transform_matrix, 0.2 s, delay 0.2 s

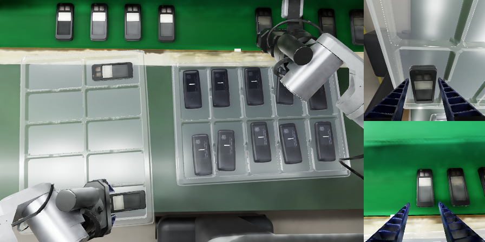R 533 -95 69, 68 1 -74, 1 -100 0, 56. L 93 323 17, 3 -16 -99, 99 11 1, 57. Camera 144 196 862, 18 -6 -98, -1 -100 6
right matrix: 0.737 0.007 0.676 0.533 0.003 -1.000 0.007 -0.095 0.676 -0.003 -0.737 0.069; gripper: 0.056
left matrix: -0.111 0.993 0.027 0.093 0.980 0.114 -0.160 0.323 -0.162 0.008 -0.987 0.017; gripper: 0.057

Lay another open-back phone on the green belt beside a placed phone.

right matrix: 0.738 0.003 0.675 0.532 0.002 -1.000 0.003 -0.097 0.675 -0.001 -0.738 0.069
left gripper: 0.056
